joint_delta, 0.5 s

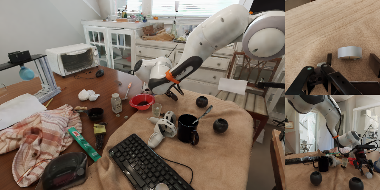R joints -2 61 -7 -71 -36 106 -48, 636 -230 15, -36 -60 -72, -86 51 1, 66. Camera 382 544 503, 45 -73 -51, -85 -52 0

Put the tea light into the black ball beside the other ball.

R520537493542467455511496
